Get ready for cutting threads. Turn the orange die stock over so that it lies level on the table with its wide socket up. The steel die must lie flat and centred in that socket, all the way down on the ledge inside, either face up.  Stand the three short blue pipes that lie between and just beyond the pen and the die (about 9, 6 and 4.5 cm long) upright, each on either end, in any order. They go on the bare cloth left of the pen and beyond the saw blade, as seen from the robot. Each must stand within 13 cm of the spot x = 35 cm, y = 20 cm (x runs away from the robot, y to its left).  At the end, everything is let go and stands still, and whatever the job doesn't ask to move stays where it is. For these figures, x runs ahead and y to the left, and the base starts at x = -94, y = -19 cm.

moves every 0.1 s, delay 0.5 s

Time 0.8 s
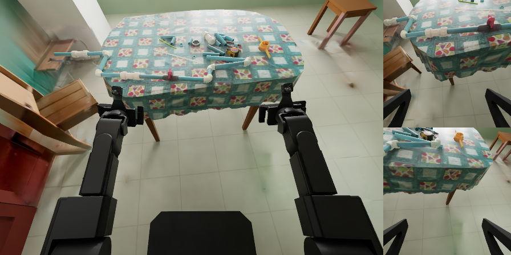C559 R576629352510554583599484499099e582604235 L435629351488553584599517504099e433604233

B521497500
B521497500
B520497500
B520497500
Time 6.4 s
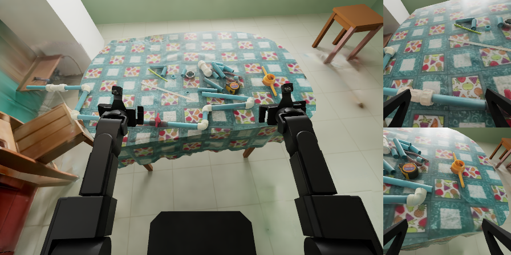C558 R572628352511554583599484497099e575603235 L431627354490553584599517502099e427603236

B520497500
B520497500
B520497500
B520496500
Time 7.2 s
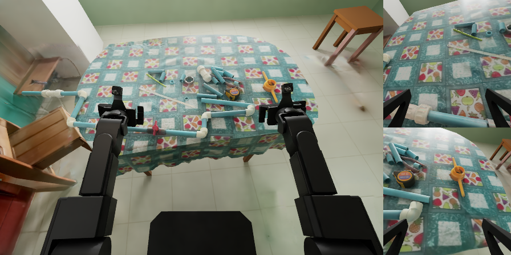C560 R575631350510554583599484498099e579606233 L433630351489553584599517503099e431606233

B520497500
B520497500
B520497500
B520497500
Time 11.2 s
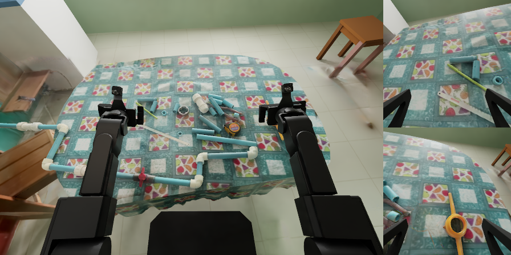C560 R575631349510554583599484498099e580606232 L434630349488553584599517503099e431606231

B520497500
B520497500
B521497500
B521497500
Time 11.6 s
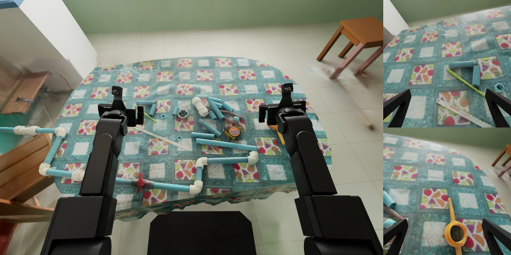C560 R581632348510554583599484498099e585607231 L440631348489553584599517503099e437607230

B521497500
B520497500
B520497500
B520496500
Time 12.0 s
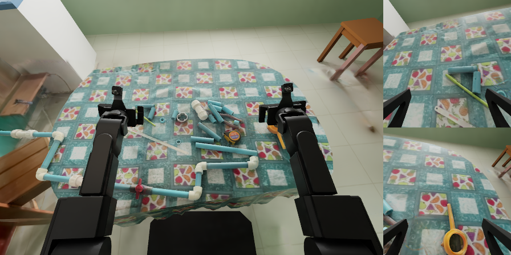C559 R578632355510554583599484498099e582607237 L436631355489553584599517503099e434607237

B520496500
B520496500
B520497500
B520497500
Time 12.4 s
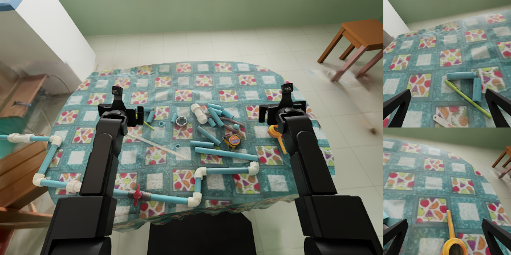C559 R578630349511554583599484497099e581605232 L437629352490553584599517501099e433605234

B520497500
B520497500
B520497500
B520497500
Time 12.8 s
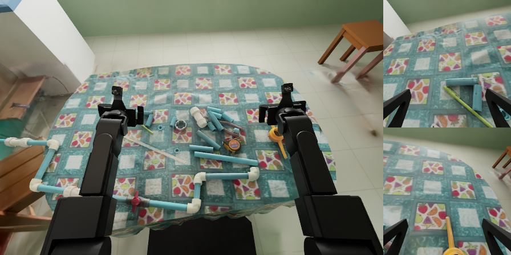C559 R577631352511554583599484497099e580606235 L436630355490553584599517501099e431605237

B520497500
B520497500
B520496500
B520496500
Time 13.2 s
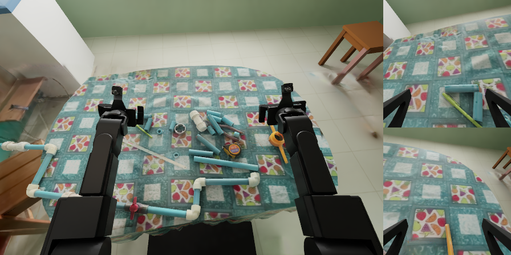C559 R579626352510554583599484498099e583601235 L437625352489553584599517503099e435601234

B520496500
B520497500
B520497500
B520497500
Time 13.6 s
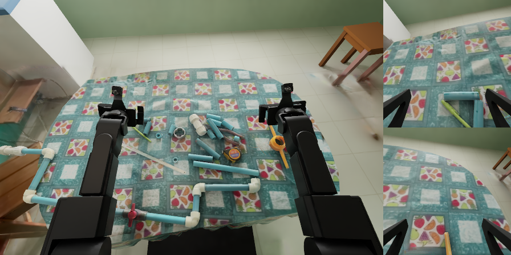C559 R576630353510554583599484498099e580605235 L435629353489553584599517503099e432605235

B520497500
B520497500
B521497500
B521497500
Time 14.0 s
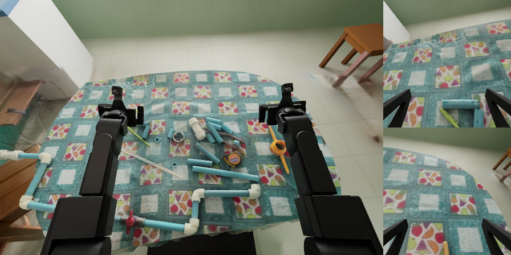C560 R577631351509554583599484500099e583606233 L436630349487553584599517504099e435606231

B521496500
B520496500
B520496500
B520497500
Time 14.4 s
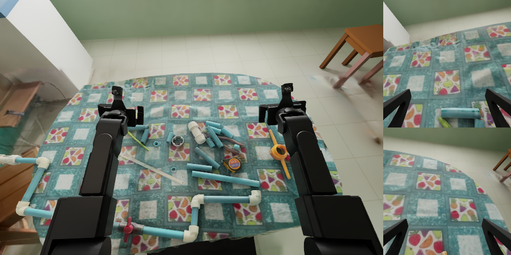C559 R574629355510554583599484499099e579604237 L433628354488553584599517503099e430604236

B520497500
B520497500
B520497500
B520497500
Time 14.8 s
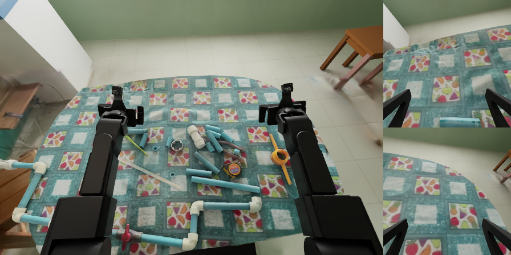C560 R576631349510554583599484498099e580606232 L434630349488553584599517503099e432606231

B520497500
B515497500
B510498500
B506498500
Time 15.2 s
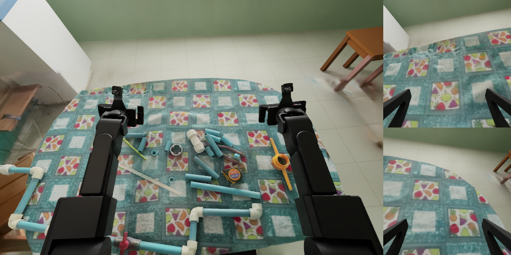C561 R576633348511554583599484497099e579608230 L434632349489553584599517502099e430608231

hold
hold
hold
hold
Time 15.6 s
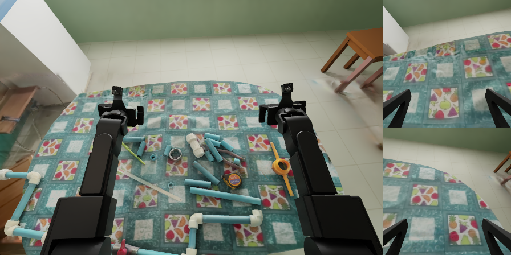C560 R574632351510554583599484498099e578607233 L432631351489553584599517503099e430607232

L500501499499498499486
L500502498498496497486
L500504496495491493477
L502506493492486489486
L505505493490481484477
L505501494489478482486
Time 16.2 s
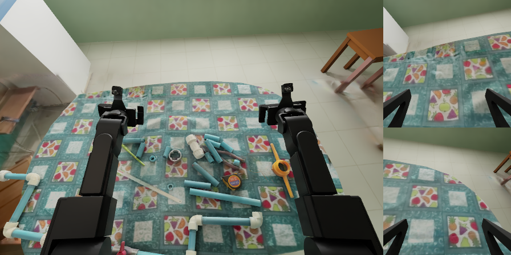C560 R574632350510554583599484498099e578607233 L432631350488554584599517503092e431607232

L504499496490477482478
L504500496490477482487
L503504493488476482493
L502506493487476483500e516496526
